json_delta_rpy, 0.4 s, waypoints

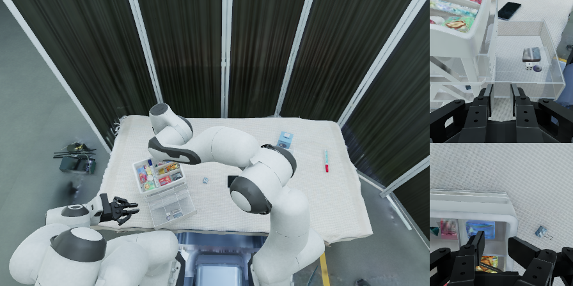R 445 210 242, 0 0 -100, 44 -90 0, 30. L 208 369 168, 36 -73 -58, -90 -44 0, 20. Camera -161 -24 1243, 56 3 -83, 3 -100 -2

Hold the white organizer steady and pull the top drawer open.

{"right": {"position": {"x": 3.5, "y": -9.0, "z": 22.9}, "rotation": {"roll": 0.1, "pitch": 0.3, "yaw": -1.3}}, "left": {"position": {"x": 22.1, "y": -3.0, "z": 5.6}, "rotation": {"roll": -0.5, "pitch": -0.1, "yaw": -2.5}}}
